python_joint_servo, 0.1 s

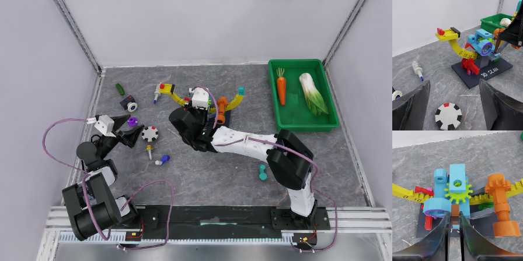R joints 60 114 85 -4 65 32, 367 46 178, 96 -16 -25, -17 -99 -2, 9. L joints 28 71 14 77 64 -17, 298 279 204, 77 -62 15, -63 -77 1, 65. Camera -149 24 948, 48 4 -88, 1 -100 -4
right.servo_j([1.043, 1.983, 1.482, -0.072, 1.141, 0.552])
right.gripper.move(0.009)
left.servo_j([0.480, 1.240, 0.238, 1.341, 1.125, -0.304])
left.gripper.move(0.065)

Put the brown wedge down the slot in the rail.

right.servo_j([1.038, 1.985, 1.490, -0.084, 1.148, 0.548])
right.gripper.move(0.002)
left.gripper.move(0.066)
